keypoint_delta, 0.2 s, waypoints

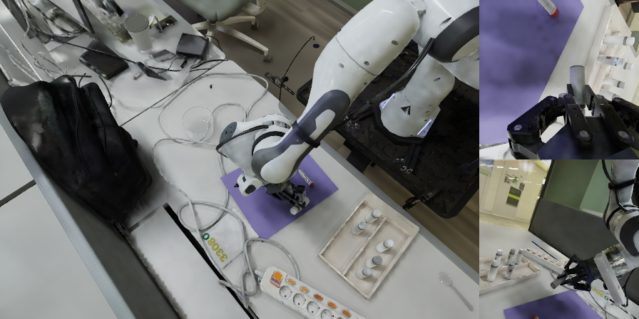R 167 888 306, 61 75 -27, 69 -66 -28, 23. Camera 983, -1 89 46, 100 1 0

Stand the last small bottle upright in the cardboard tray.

R536506487522473472494503500
